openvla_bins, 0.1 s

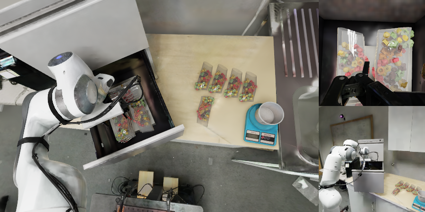R -177 60 734, 24 54 81, -92 39 1, 82. Camera 952, -11 -24 -96

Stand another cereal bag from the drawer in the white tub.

127 129 131 129 129 129 236
